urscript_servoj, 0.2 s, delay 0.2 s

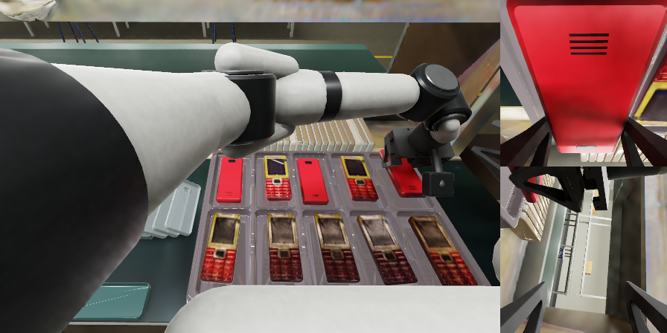R joints 19 58 45 -92 -36 -77 2, 442 -407 190, 72 69 -4, -7 12 99, 66. L joints -68 -19 -72 -68 -43 -11 -81, 454 -268 109, 31 -1 -95, 1 100 0, 55. Torso joints 529. Base. Camera 63 61 500, 70 0 -72, 0 -100 0
servoj([0.3311, 1.0047, 0.7931, -1.5987, -0.6321, -1.3466, 0.0410]) # right
rq_move(68) # right
servoj([-1.1791, -0.3256, -1.2499, -1.1941, -0.7492, -0.1966, -1.4104]) # left
rq_move(99) # left
set_torso([0.529])
set_base([0.000, 0.000, 0.0000])

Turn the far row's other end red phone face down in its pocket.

rq_move(65) # right
servoj([-1.1408, -0.3472, -1.2890, -1.1440, -0.7770, -0.1928, -1.3690]) # left
rq_move(125) # left
set_base([0.000, 0.000, 0.0004])
